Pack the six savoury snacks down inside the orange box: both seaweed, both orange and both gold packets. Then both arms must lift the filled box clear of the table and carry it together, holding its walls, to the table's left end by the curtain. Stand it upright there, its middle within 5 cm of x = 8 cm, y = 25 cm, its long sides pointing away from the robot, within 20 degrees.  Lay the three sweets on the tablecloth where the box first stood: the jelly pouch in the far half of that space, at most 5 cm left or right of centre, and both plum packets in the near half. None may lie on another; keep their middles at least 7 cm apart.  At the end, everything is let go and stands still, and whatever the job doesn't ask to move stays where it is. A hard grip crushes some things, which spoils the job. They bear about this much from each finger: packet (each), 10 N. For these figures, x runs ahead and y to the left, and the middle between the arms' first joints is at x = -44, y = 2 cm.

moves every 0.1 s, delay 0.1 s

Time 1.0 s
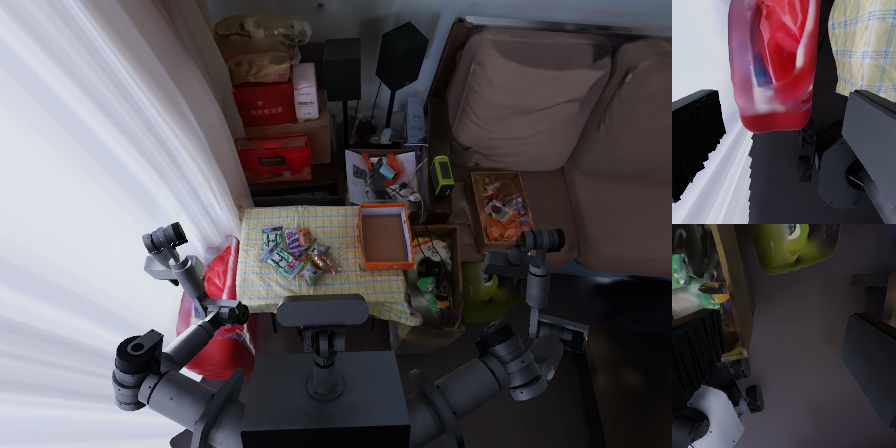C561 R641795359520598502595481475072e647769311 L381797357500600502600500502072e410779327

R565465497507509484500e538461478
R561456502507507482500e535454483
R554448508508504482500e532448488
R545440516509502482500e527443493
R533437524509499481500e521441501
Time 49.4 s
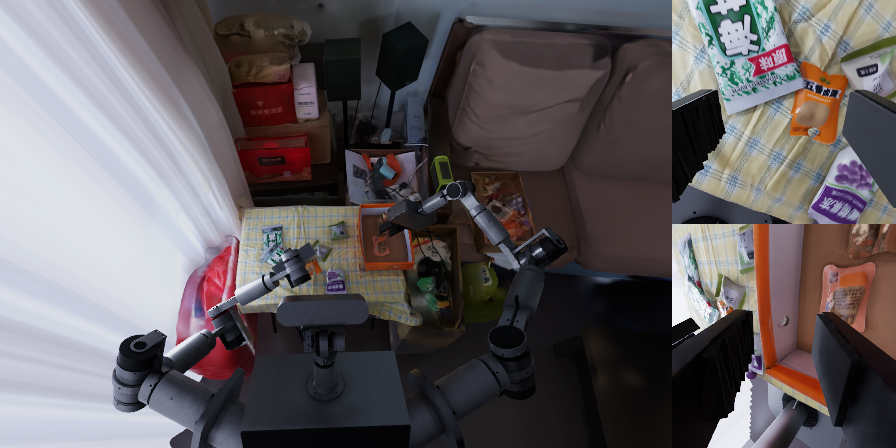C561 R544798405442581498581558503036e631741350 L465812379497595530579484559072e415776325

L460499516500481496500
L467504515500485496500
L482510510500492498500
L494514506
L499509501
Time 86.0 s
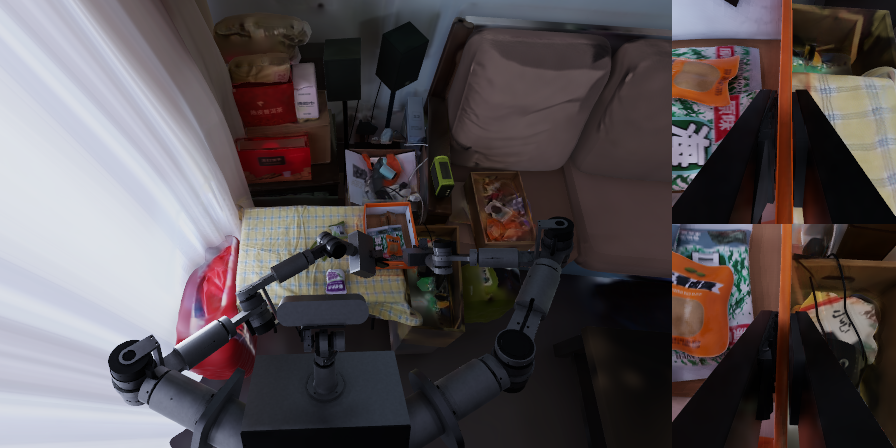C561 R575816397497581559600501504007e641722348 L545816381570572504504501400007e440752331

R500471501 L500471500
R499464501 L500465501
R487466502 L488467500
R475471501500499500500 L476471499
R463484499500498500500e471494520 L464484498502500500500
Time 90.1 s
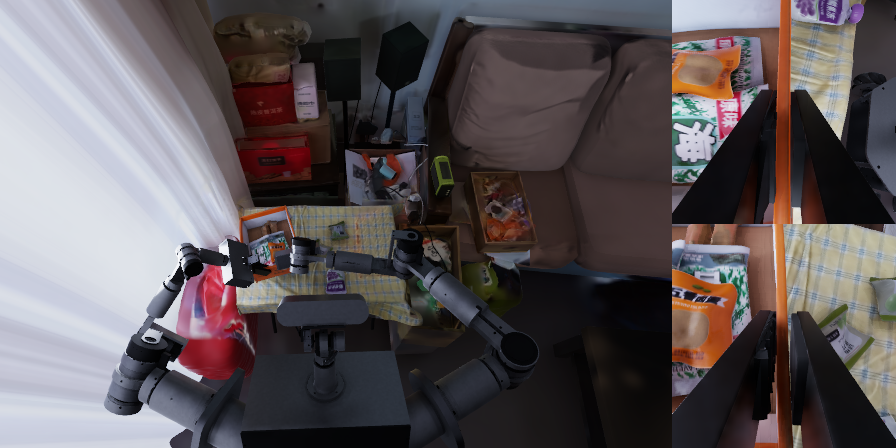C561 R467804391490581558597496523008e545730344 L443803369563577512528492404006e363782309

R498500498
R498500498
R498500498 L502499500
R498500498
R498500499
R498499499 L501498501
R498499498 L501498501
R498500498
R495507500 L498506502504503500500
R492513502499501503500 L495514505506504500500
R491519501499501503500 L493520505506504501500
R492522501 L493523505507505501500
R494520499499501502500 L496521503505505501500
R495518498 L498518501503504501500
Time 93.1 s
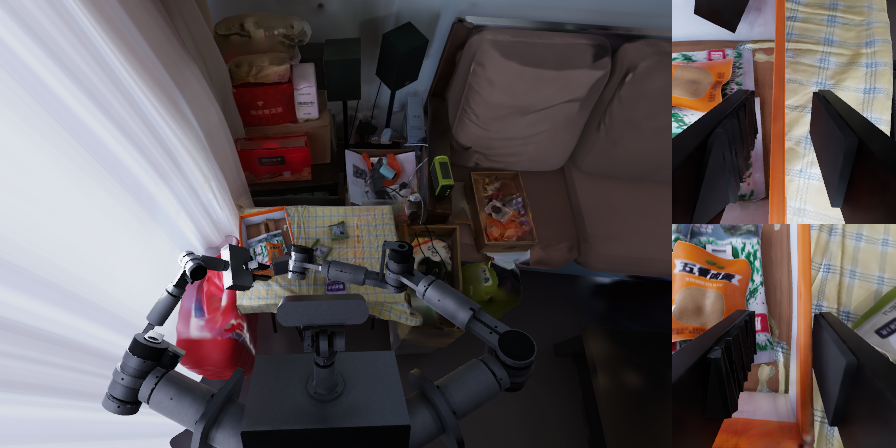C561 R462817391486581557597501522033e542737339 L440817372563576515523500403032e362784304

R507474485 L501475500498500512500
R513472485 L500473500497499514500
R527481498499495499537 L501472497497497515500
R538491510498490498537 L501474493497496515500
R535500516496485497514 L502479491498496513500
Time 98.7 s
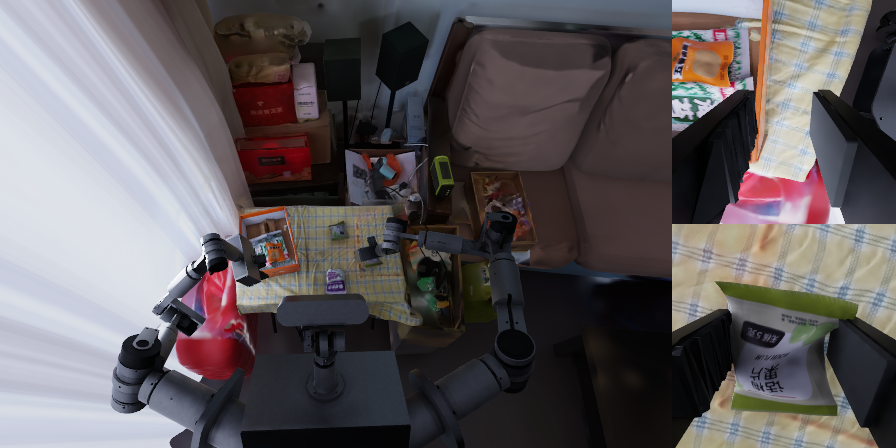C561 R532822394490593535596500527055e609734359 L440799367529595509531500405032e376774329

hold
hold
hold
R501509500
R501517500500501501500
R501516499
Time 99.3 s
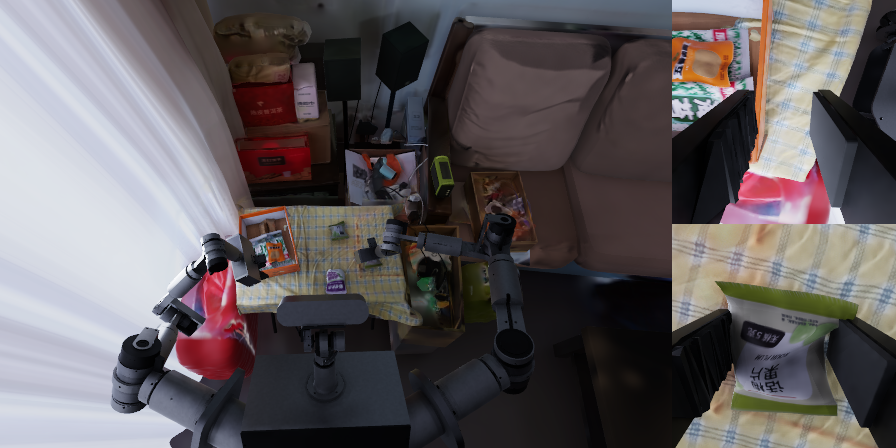C561 R532825394489593535596501526055e609737359 L440799367529595509531500405032e376774329

R500513499
R500507500500500500514
R501502499500500500509
R500500500
hold
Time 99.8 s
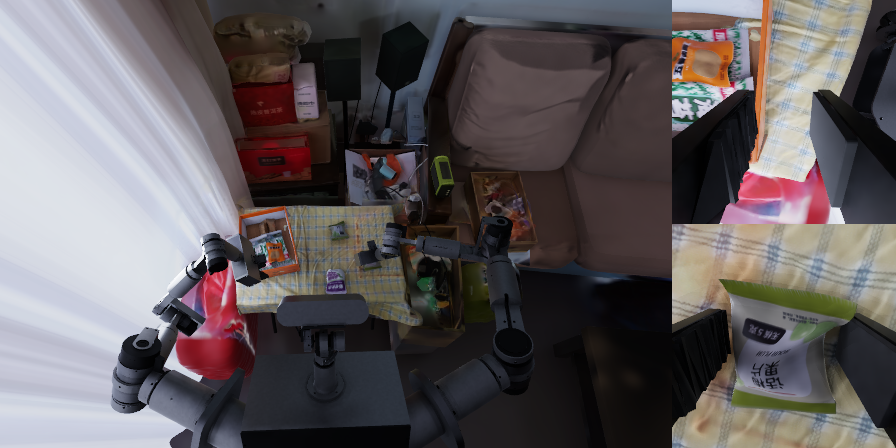C561 R532829394489593535597501526065e608739358 L440799367529595509531500405032e376774329

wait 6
R501488495
R503475490
R490470502501501500506
R477470515502502500506
R465479527504502501500
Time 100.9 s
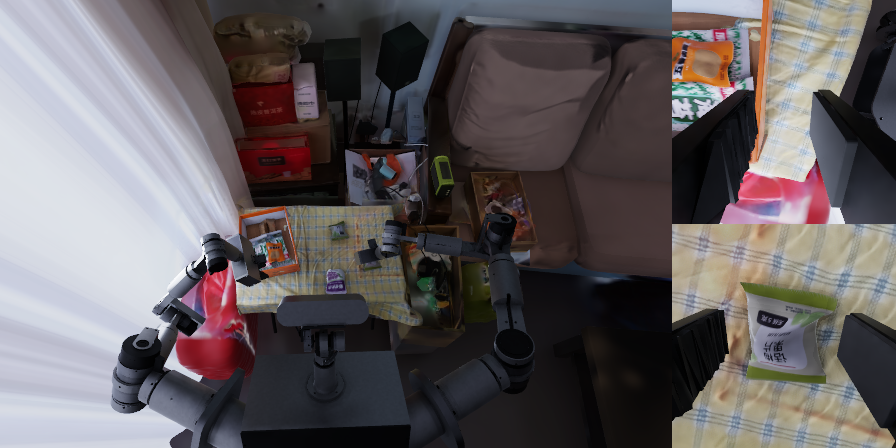C561 R531820393491593535597500525069e606736359 L440799367529595509531500405032e376774329

R460490536504502501500
R458494537504503501500
R458493537504503501500
R463497533503502500500
R469502529503502500500
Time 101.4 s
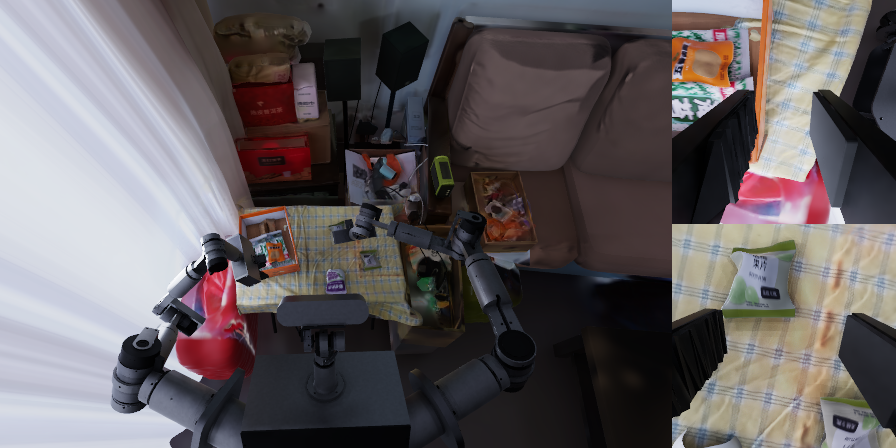C561 R510815411491590543598500520070e586736360 L440799367529595509531500405032e376774329

R482509518
R494513509
R499509504
R500503500
hold
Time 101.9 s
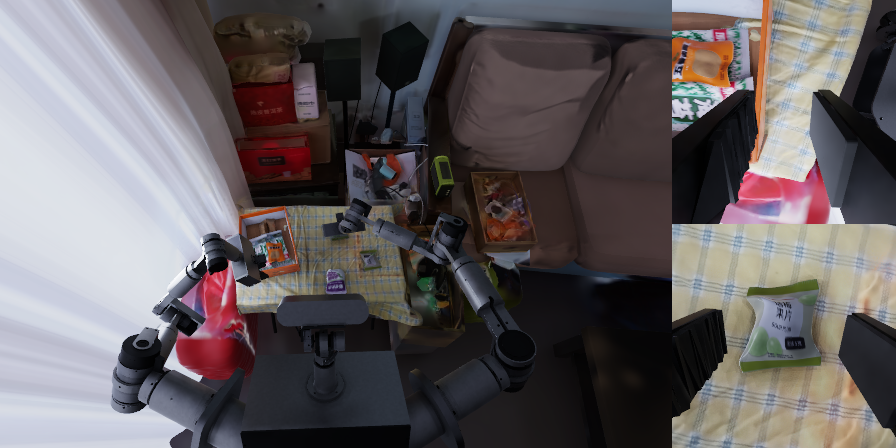C561 R504819419492589545598500518070e574737357 L440799367529595509531500405032e376774329

hold
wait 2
R499509505500501500500
R499519509500502500500
R499523509499502500500
R499522509499502500500
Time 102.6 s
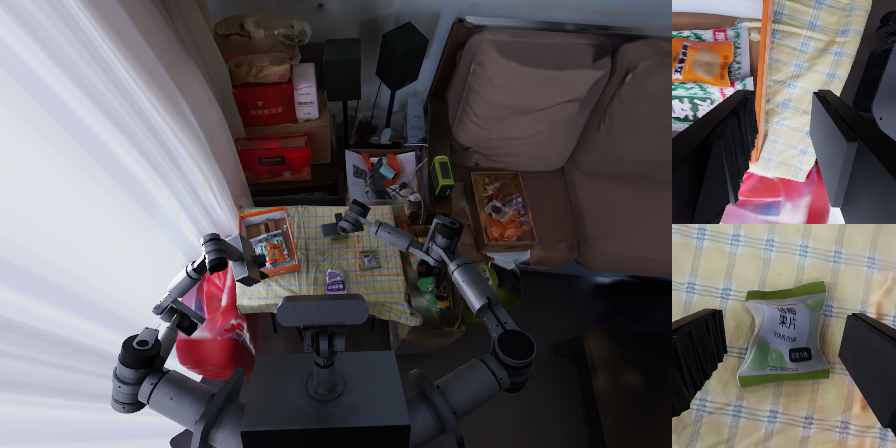C561 R503823421492589545599500517070e571739356 L440799367529595509531500405032e376774329

R499516506
R499511503
R499505501
hold
hold
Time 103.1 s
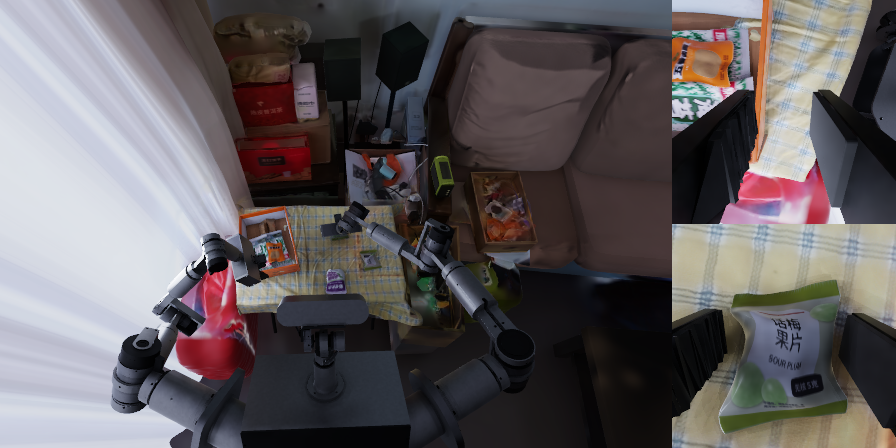C561 R503829424493589545599500516070e566741353 L440799367529595509531500405032e376774329

hold
R500500500500500500478
R500500500500500500478
R501500500500500500492
hold
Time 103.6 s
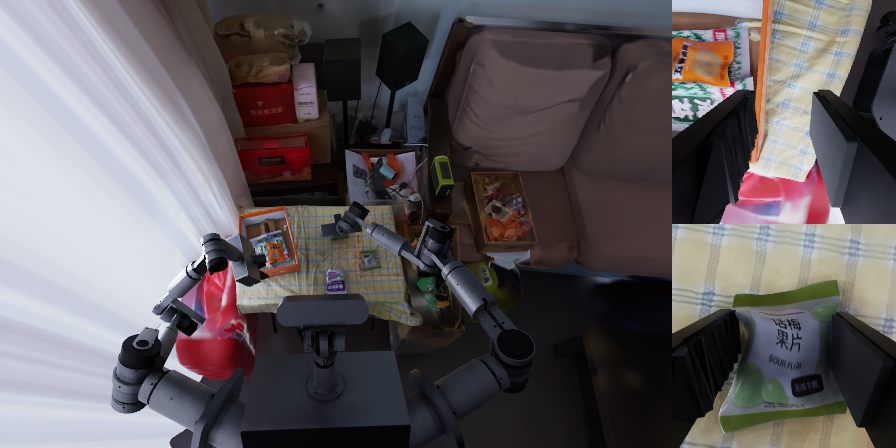C561 R502829424493589545599500516052e566741353 L440799367529595509531500405032e376774329

hold
hold
R500500500500500500506
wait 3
R500487500
R500474500
R509466498
R518463494501501500500
R536478489501502500500
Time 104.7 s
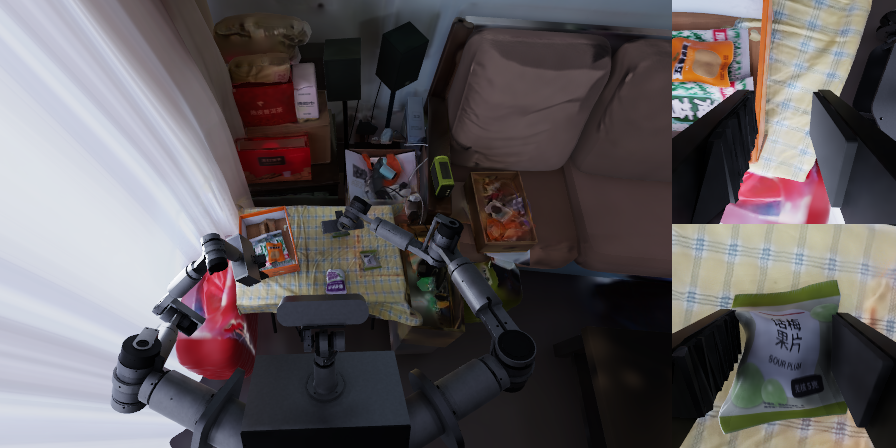C561 R505819422493589544599500515052e574738356 L440799367529595509531500405032e376774329

R546492483
R554500481500502499500
R553500480500503500500
R552501480
R553501480500502500500
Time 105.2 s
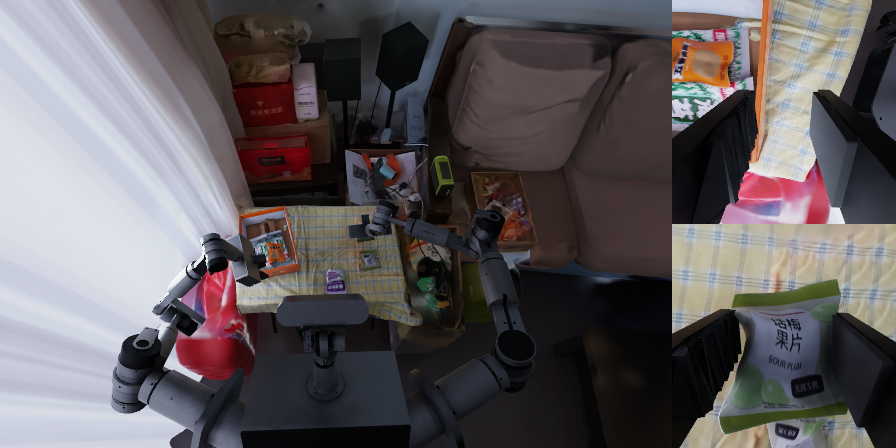C561 R529814413494589545599501512052e600734360 L440799367529595509531500405032e376774329

R550505481
R546510482500502499500
R529518489
R512524496
R503515498
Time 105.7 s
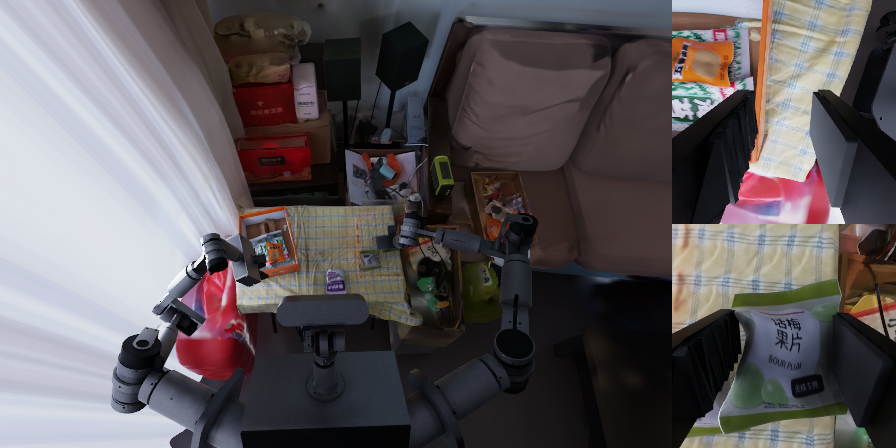C561 R549820406495589545600500509052e620732357 L440799367529595509531500405032e376774329

R501505499
hold
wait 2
R500508500
R500516500
R501516499
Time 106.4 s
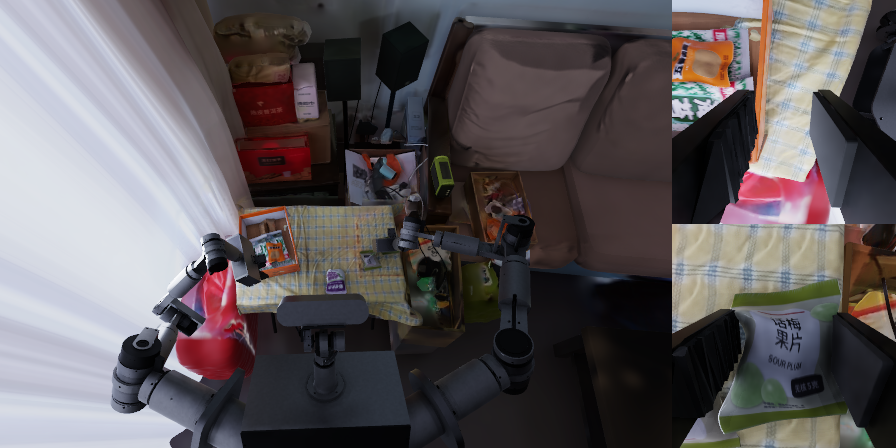C561 R550824406495589545600500509052e620735357 L440799367529595509531500405032e376774329

R501512499
R500506499500501500514
R500502500500501500509
hold
hold
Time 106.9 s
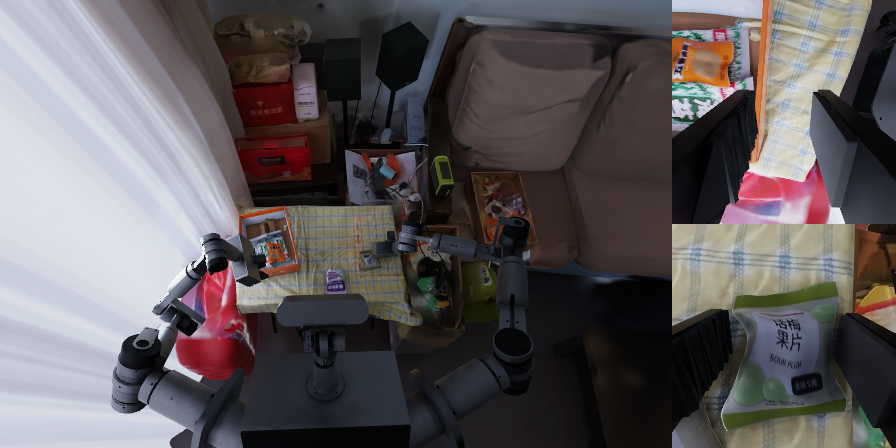C561 R550828406496589545600501508062e619737356 L440799367529595509531500405032e376774329

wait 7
R501488494
R501477488
R490472481499500500511
R479472475497500500511
R464481473496500501500
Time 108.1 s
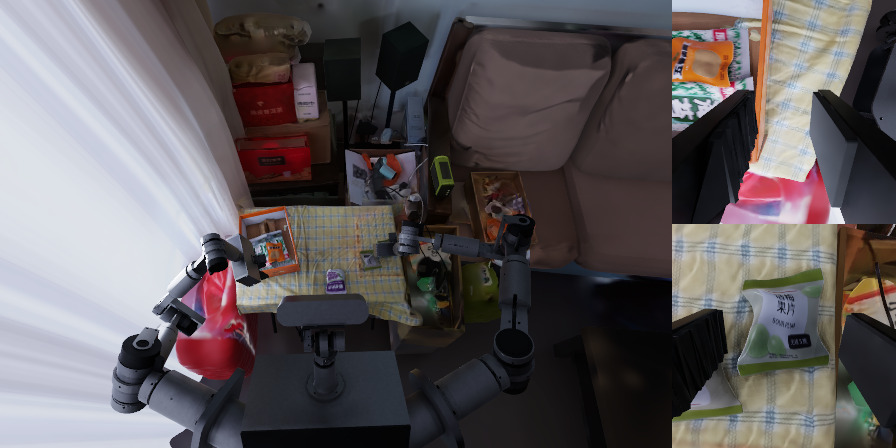C561 R549821399498590544600499507071e618734357 L440799367529595509531500405032e376774329

R455490473496500500500
R451494471495500500500
R451495471495500501500
R452495471495500500500
R452495470494500500500
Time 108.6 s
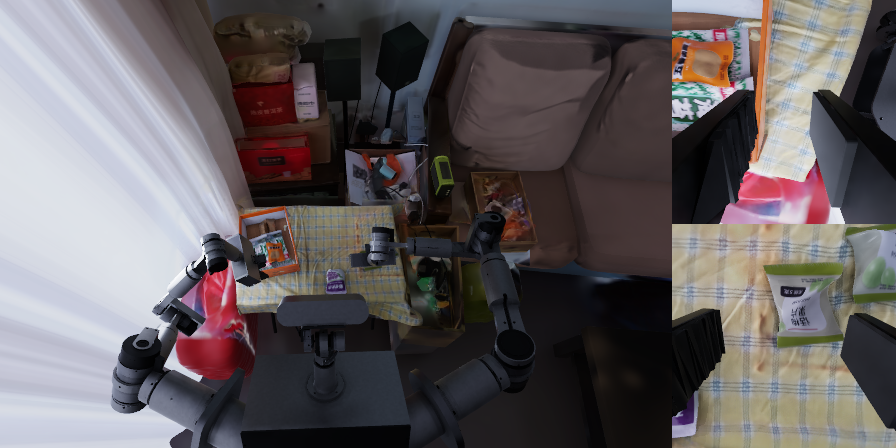C561 R527816383498593536600500507072e598736360 L440799367529595509531500405032e376774329

R451494470494501501500
R452494471495501500500
R459499476496500500500
R465504480496500500500
R482511491
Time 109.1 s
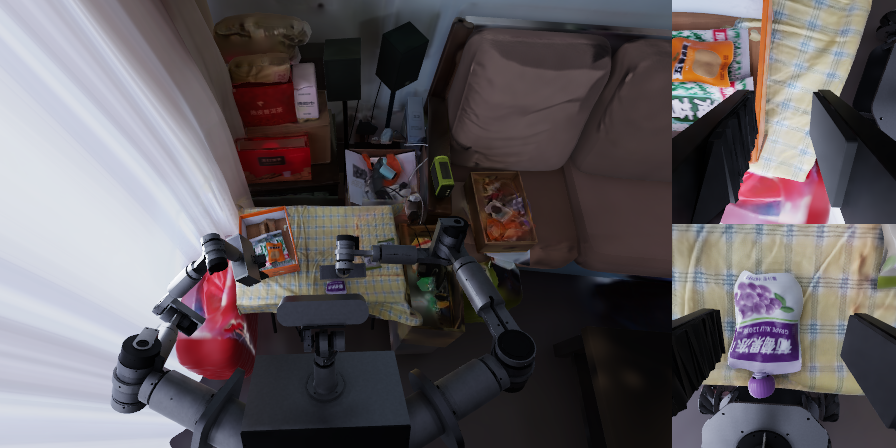C561 R504814368499596527600500506072e576739357 L440799367529595509531500405032e376774329

R494514500
R501509503
R501503500
hold
hold
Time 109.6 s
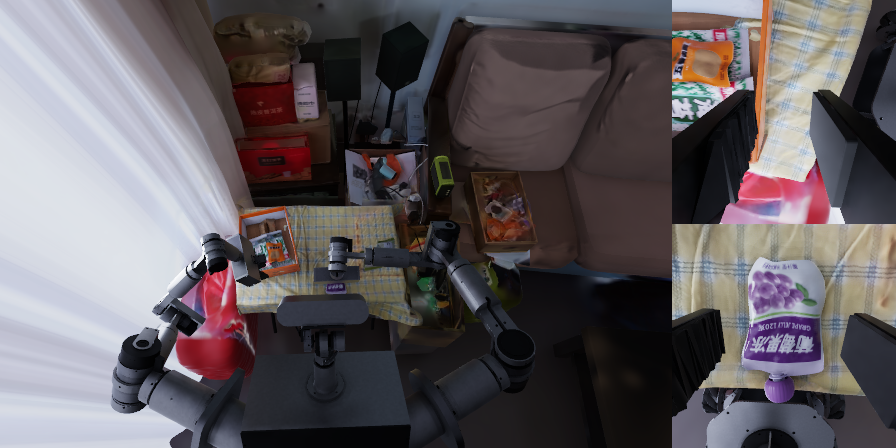C561 R501817367499597525600500505072e572741355 L440799367529595509531500405032e376774329

R500510504
R500521507
R501525507
R501525506
R502519505
R501512503
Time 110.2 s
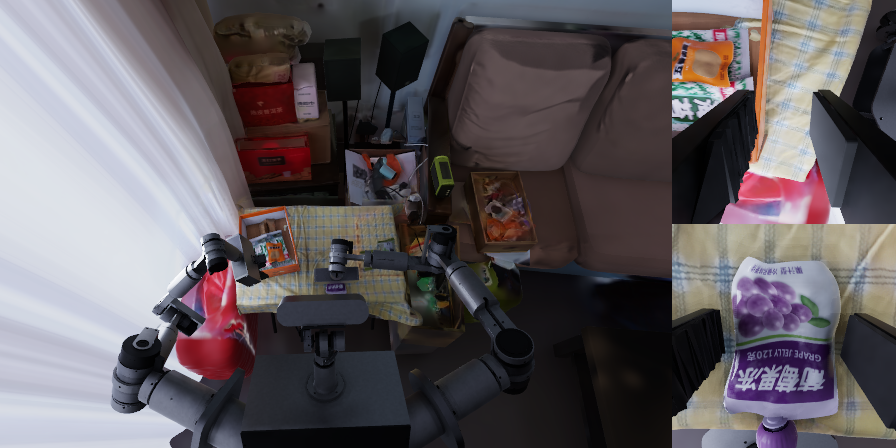C561 R501828371499597525600500505072e572745354 L440799367529595509531500405032e376774329

R500505501
hold
hold
hold
R500500500501500501490
R500500500501500501490
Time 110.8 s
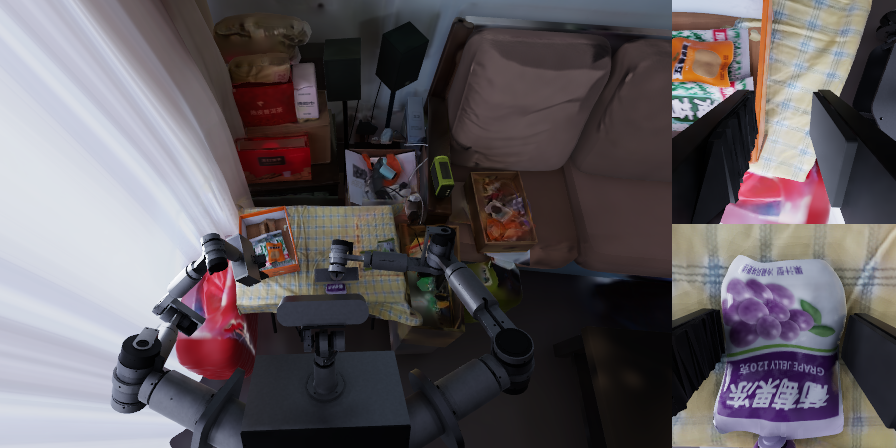C561 R501830371499597526600500505071e572746353 L440799367529595509531500405032e376774329

R501501500500500500493
R500500500500500500494
R500500500500500500494
R499500500500500500504
hold
hold
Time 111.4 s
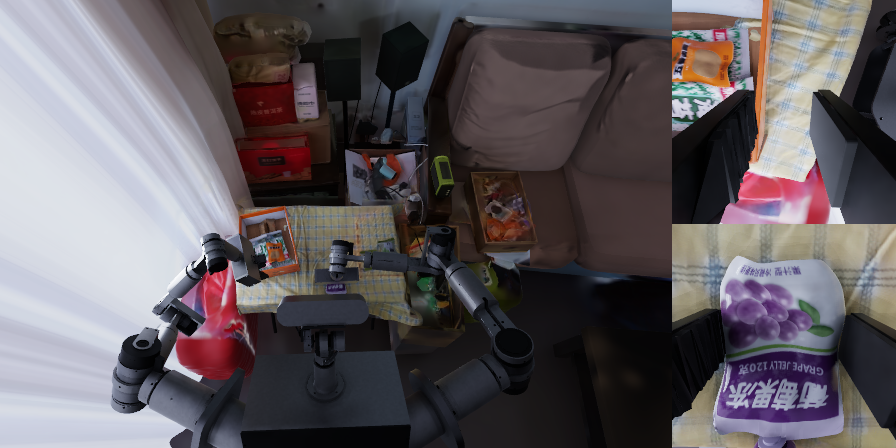C561 R501830371498597526600500505068e572746354 L440799367529595509531500405032e376774329

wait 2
R500488500
R500475500
R501464504
R504458508
R515471523
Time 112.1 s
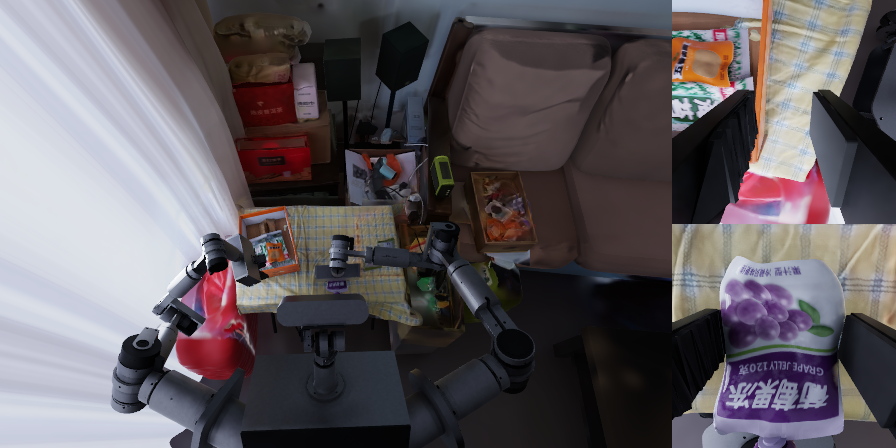C561 R502820372499597525600499505068e574741356 L440799367529595509531500405032e376774329

R525485536501499501500
R531494543
R531497544
R532499544500500500500
R532499543
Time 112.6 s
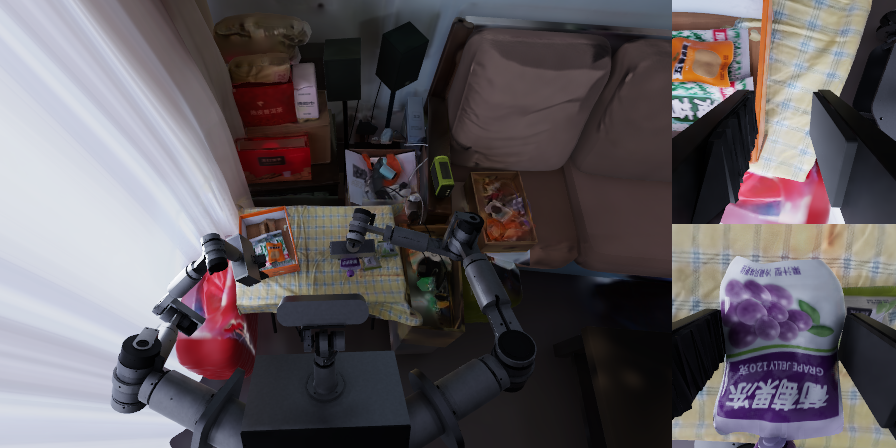C561 R515814391498597526600500507068e585736360 L440799367529595509531500405032e376774329

R532499543
R532499543500499500500
R532498543
R532499543
R531499543
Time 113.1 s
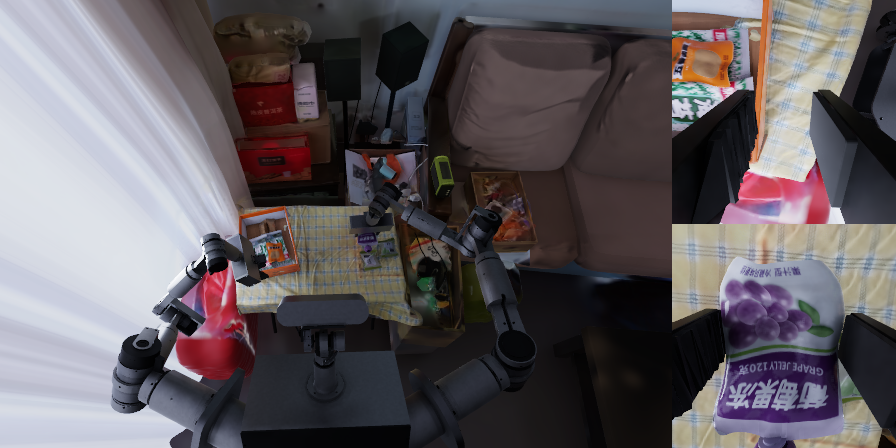C561 R530814414498597525600500509068e593733361 L440799367529595509531500405032e376774329

R532499543
R527509537501500500500
R522519531
R511524516
R503524504
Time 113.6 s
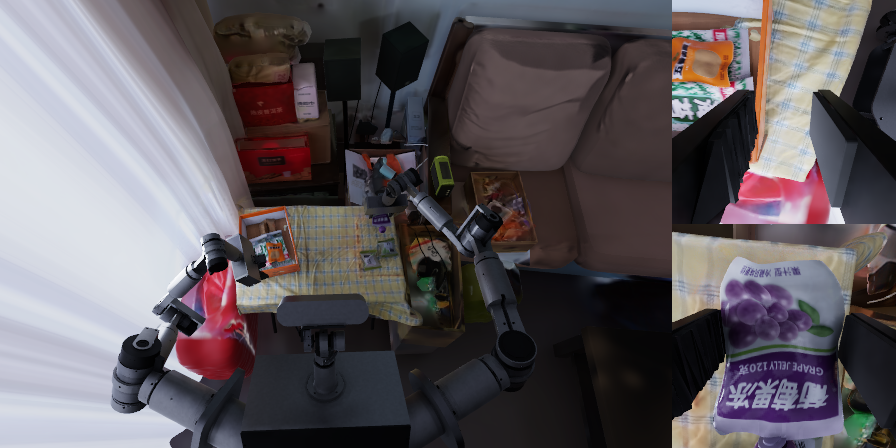C561 R544818434498596526600500508068e592733361 L440799367529595509531500405032e376774329

R500514500
R500503500
hold
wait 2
R500508501
R500516501500499500500
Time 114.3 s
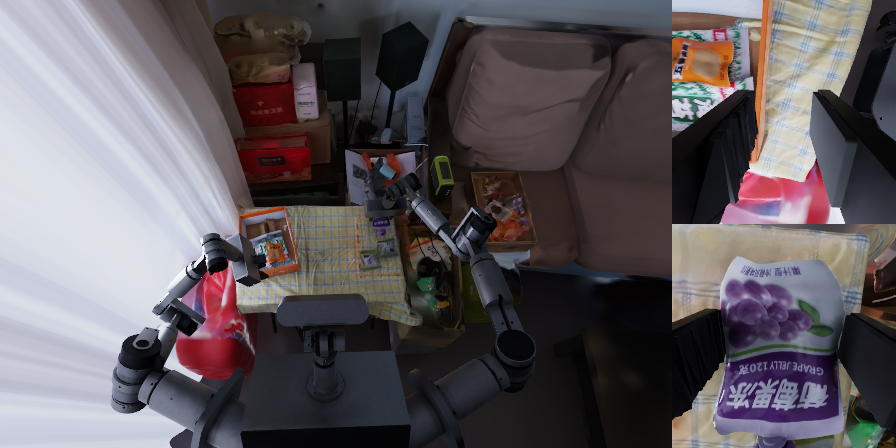C561 R544824435498596526600500509068e589736360 L440799367529595509531500405032e376774329

R500516500
R499512500
R499506500500500500514
R499502500500500500505
hold
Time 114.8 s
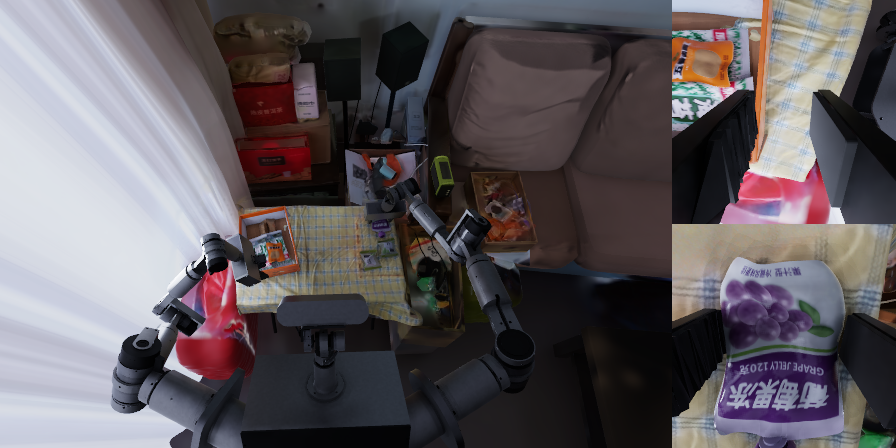C561 R544830435498597526600500509071e587738360 L440799367529595509531500405032e376774329

hold
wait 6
R501488496
R501475493
R501466486
R500462479
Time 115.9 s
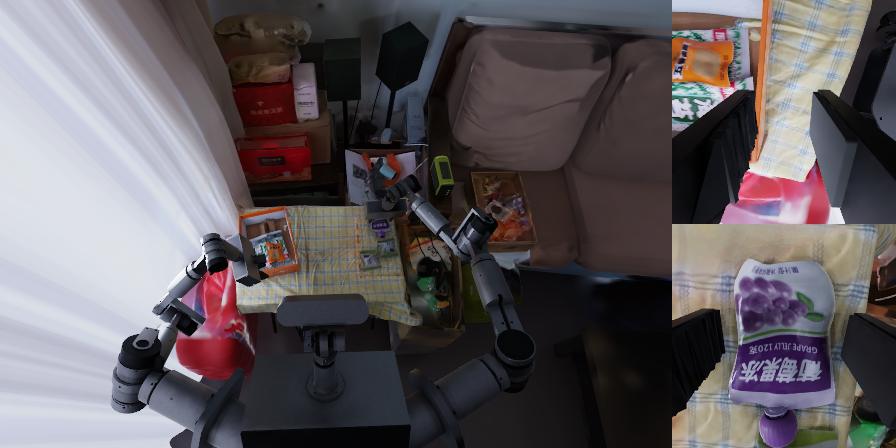C561 R544823432497597526600500509072e592736360 L440799367529595509531500405032e376774329

R498466468503501500500
R496470460504502500500
R496473456503501500500
R496473456503501500500
R495472458503501500500
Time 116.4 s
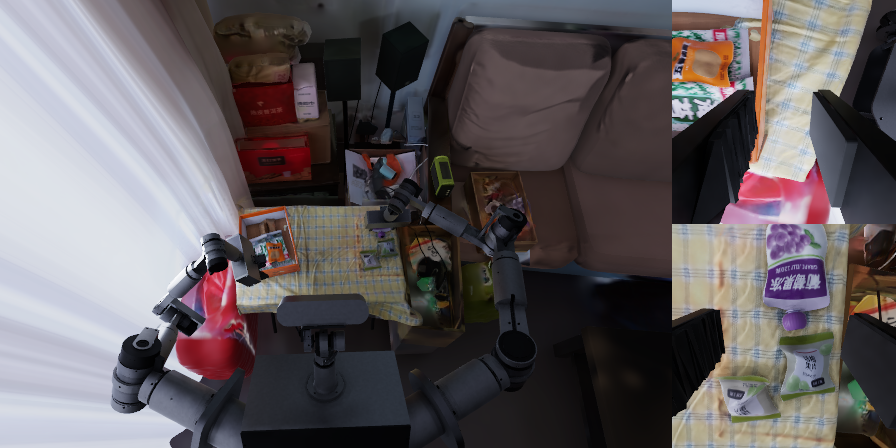C561 R542806412498595530600501506072e608729361 L440799367529595509531500405032e376774329

R495473459503501500500
R495479468
R496485477502500500500
R498493489
R499498497
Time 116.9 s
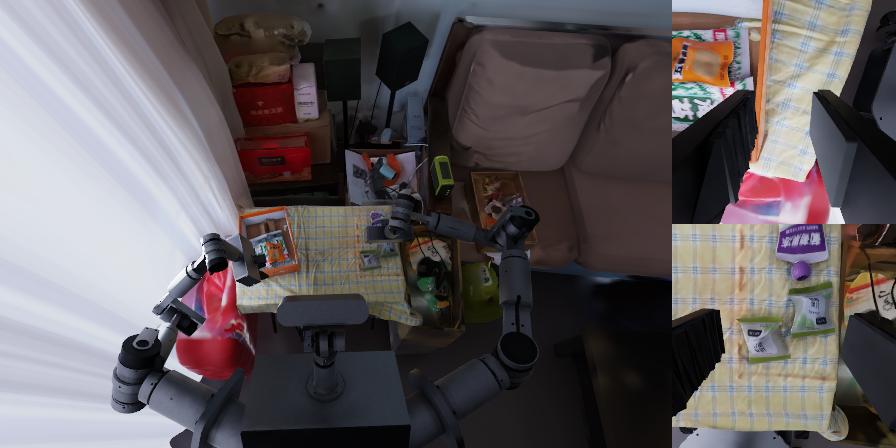C561 R541796395498594534600501504072e612724361 L440799367529595509531500405032e376774329

hold
hold
hold
hold
hold
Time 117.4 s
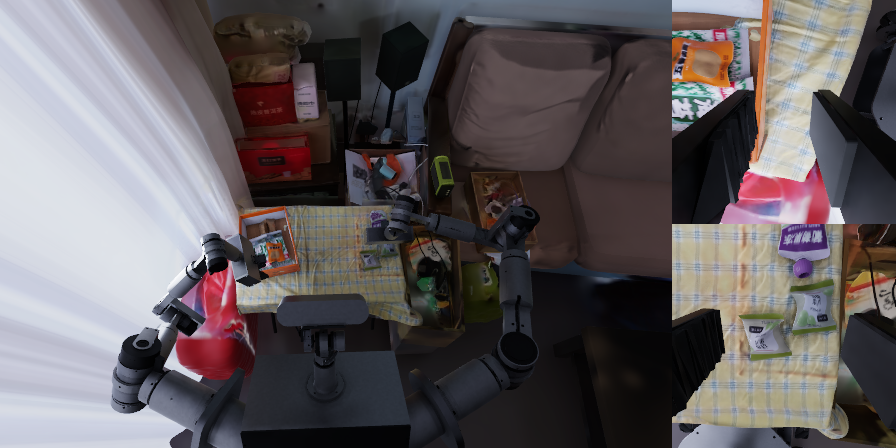C561 R540795395498594534600501505072e612724361 L440799367529595509531500405032e376774329

hold
hold
hold
hold
hold
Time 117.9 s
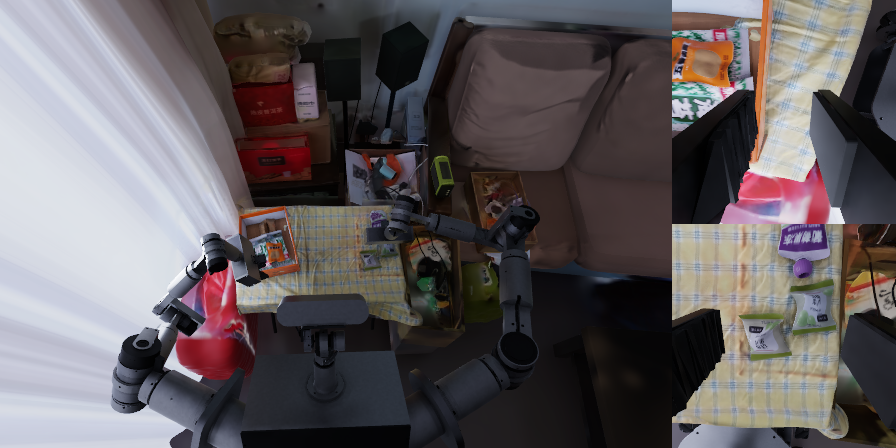C561 R540795395498594534600501505072e612724361 L440799367529595509531500405032e376774329

hold
hold
hold
hold
hold
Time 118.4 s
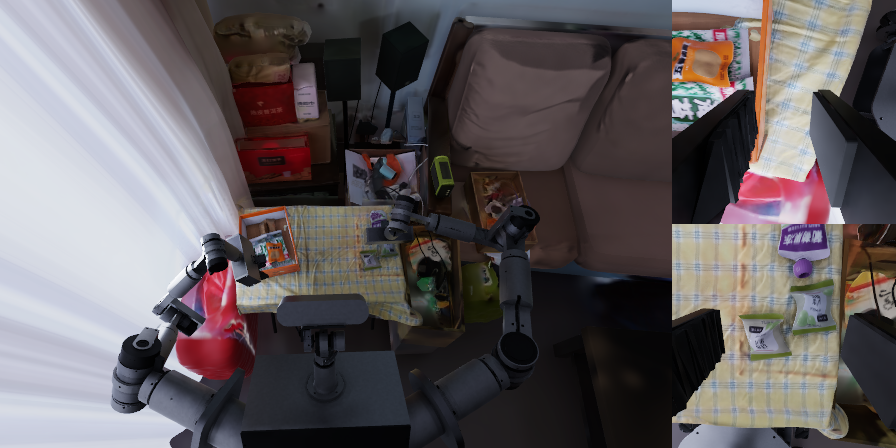C561 R540795395498594534600501505072e612724361 L440799367529595509531500405032e376774329

done
